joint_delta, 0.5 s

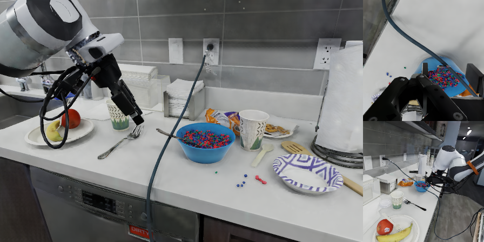R joints -28 -17 40 -146 -24 150 71, 508 60 149, 37 -31 -88, 62 78 -1, 56. Camera 160 -375 371, 71 59 -40, 63 -77 -2

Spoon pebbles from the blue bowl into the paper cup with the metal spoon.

R436580529542400521564499
